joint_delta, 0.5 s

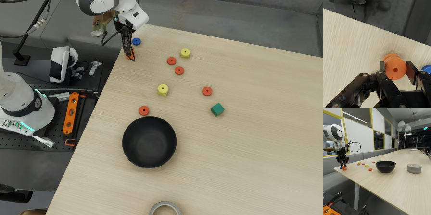R joints 23 -6 13 -147 3 140 25, 350 261 45, -5 -1 -100, -16 99 0, 36. Camera 536 -342 731, -4 46 -89, 100 9 0

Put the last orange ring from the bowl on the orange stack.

R500499500500500499500531
